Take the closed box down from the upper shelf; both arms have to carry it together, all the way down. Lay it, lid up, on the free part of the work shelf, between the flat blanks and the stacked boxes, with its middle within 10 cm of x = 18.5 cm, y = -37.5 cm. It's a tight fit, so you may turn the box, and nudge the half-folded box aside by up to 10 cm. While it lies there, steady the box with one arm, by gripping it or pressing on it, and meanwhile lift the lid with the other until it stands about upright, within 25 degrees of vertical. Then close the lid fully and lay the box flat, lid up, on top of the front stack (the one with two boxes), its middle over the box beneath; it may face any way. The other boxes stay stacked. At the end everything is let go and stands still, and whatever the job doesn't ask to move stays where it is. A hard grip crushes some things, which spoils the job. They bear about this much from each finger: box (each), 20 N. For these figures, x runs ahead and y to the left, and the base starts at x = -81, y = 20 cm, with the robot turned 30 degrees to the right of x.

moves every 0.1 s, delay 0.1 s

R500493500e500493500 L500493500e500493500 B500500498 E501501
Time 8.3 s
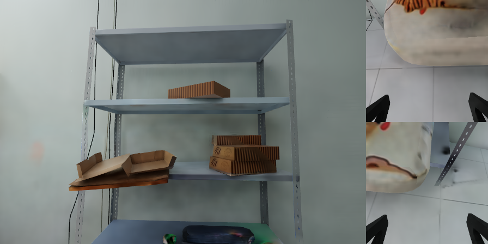C496 R589695374507560580599484503089e583664222 L441694374491561579599517499089e451664222 E500496

R501488498e500486499 L502486501e501486500
R501483498e500480499 L502479501e501480500
R501480499e500478499 L501477500e501478500
R500479499e500478500 L501477500e501478500
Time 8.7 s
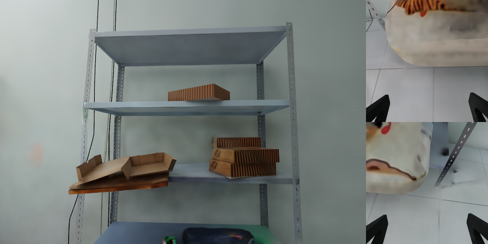C496 R589689373507560580599484503089e582659220 L442690373491561579599517498089e451659221 E500496

R500478499e500478499 L501476501e501478500
R501478499e500477499 L501476501e500477500
R501478499e500477500 L501476501e500477500
R500478499e500477500 L501476500e501477500
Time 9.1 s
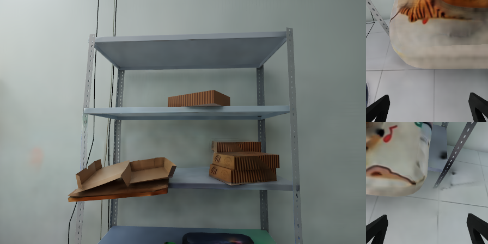C496 R588691371507560580599484503089e581661219 L441691372491561579599517498089e449660221 E500496

R500478499e500477500 L501477500e501478500
R500478500e500477500 L501477500e501478500
R500478500e500478500 L501476501e501478500
R501478500e500477500 L501476501e500477500
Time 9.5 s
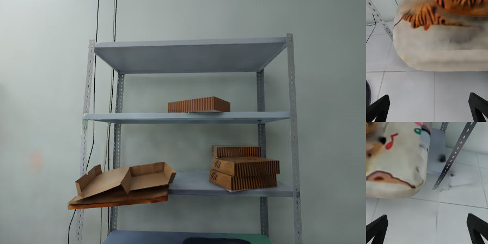C496 R589693373507560580599484503089e582662221 L442693374491561579599517498089e450662222 E500496

R501478499e500477499 L501476501e500477500
R500478499e500477500 L501476500e501477500
R500478499e500478500 L502476500e501478500
R501478500e500478500 L501476501e501478500
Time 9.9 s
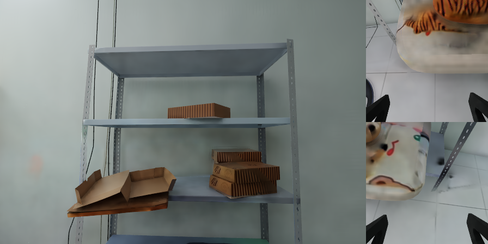C496 R588691371507560580599484503089e581661219 L441691371491561579599517498089e449661220 E500496

R500478500e500477500 L501476501e501477500
R500478500e500477500 L501477501e501477500
R500478499e500477500 L501477500e500477500
R501478499e500478500 L501477500e500478500
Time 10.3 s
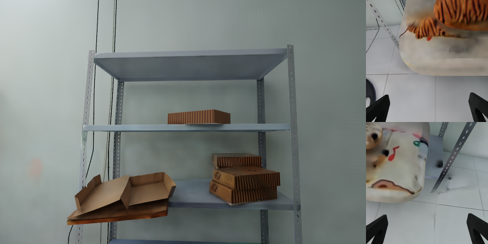C495 R590690373507560580599484503089e583660221 L443690374491561579599517498089e451660222 E500496

R501478499e500478500 L501477500e501478500
R500478500e500477500 L501476501e501477500
R500478500e500477500 L501476501e501477500
R500477500e500477500 L501476501e500477500
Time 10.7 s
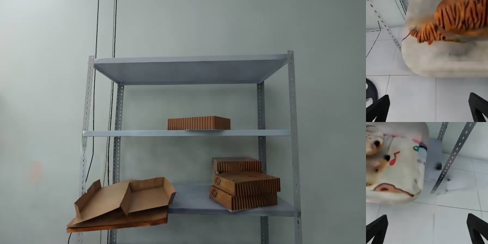C496 R585691372507560580599484504089e579661220 L438691372491561579599517499089e447661220 E500496

R500478499e500477500 L501477500e501478500
R500478499e499478500 L501477500e501478500
R501478500e500477500 L501477500e501477500
R500478500e500477500 L501476501e500477500
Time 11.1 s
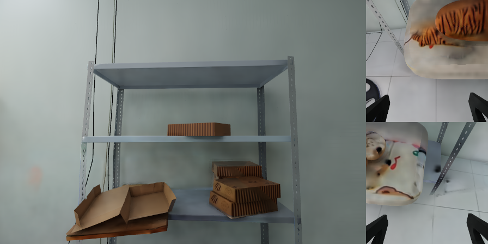C496 R588692371507560580599484503089e581662219 L441692372491561579599517498089e449662220 E500496

R501478500e500477500 L501476501e500477500
R501478499e500478500 L501477501e501478500
R500478499e500478500 L501477500e501478500
R500478500e500477500 L501477500e501477500
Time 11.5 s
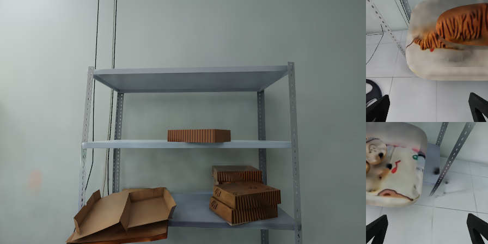C496 R590692371507560580599484504089e585661219 L443692370491561579599517499089e453661219 E500496

R500478500e500477500 L501476500e501477500
R501478500e500477500 L501476501e500477500
R500478499e500478500 L501477501e501478500
R500478499e500478499 L501477501e501478500
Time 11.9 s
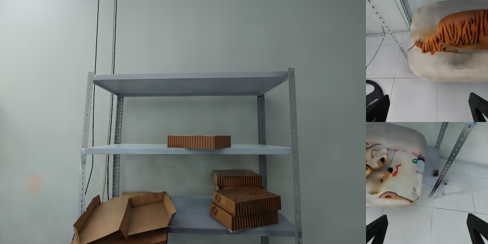C496 R588692376507560580599484503089e581662223 L441692376491561579599517498089e450662224 E500496

R500478499e500477500 L501476500e501477500
R501478500e500477500 L501476500e500477500
R501478500e500477500 L501476500e501477500
R500478500e500478500 L501477501e501478500
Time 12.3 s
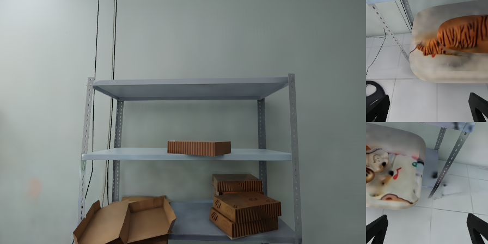C496 R587689371507560580599484503089e581659219 L440689372491561579599517498089e449659220 E500496

R500478499e500478499 L501477501e501478500
R500478499e500477499 L501477501e501477500
R500478499e500477500 L501477500e501477500
R500478500e500477500 L501476500e500477500
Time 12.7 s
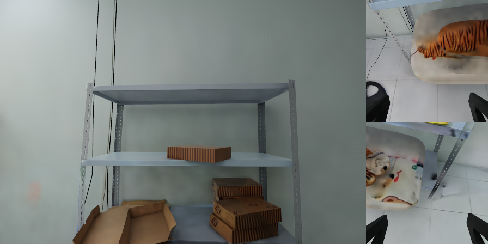C496 R586692373507560580599484504089e580662221 L439692373491561579599517499089e449662221 E500496

R501478500e500477500 L501476500e500477500
R501478500e500477500 L501477501e501477500
R500478499e499478500 L501477501e501478500
R500478499e500478500 L501477501e501478500
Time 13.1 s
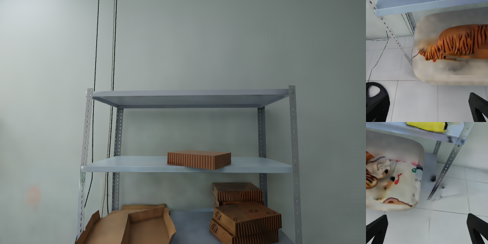C495 R586690369507560580599484503089e579660217 L438690370491561579599517498089e447660218 E500496

R500478499e500478500 L501477500e501478500
R501478500e500477500 L501476500e501477500
R500478500e500477500 L501476500e500477500
R500478500e500477500 L501476501e500477500
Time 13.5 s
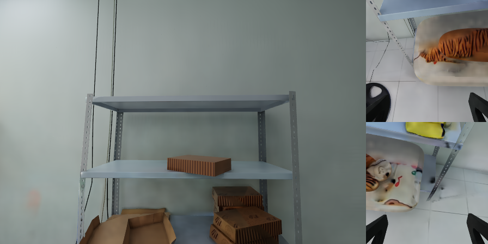C496 R592694373507560580599484503089e586664221 L445694373491561579599517498089e454664221 E500496

R500478499e500477500 L501477501e501477500
R500478499e500477500 L501477501e501477500
R500478499e500477500 L501477500e501478500
R501478500e500478500 L501477500e500478500
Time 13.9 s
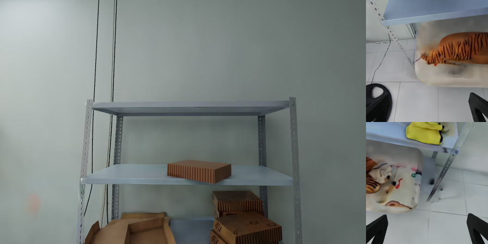C495 R588692373506560580599484504089e583663221 L441692372490561579599517499089e452663220 E500496

R501484500e500484500 L501483500e500484500
R500491500e500490500 L501489501e501490500
R500497499e500496499 L501495501e501496500
Re500497500 L501498500e501497500
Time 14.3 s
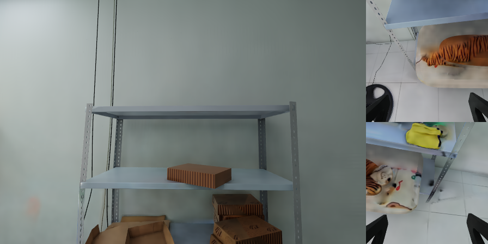C496 R590694375507560580599484503089e584664223 L443694375491561579599517498089e452664223 E500496

Re499498500 Le501498500
Re499498500 Le501498500
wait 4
R500492500e500492500 L500492500e500492500
R500485500e500485500 L500485500e500485500
R500480500e500480500 L500479500e500479500
R500478500e500478500 L500478500e500478500
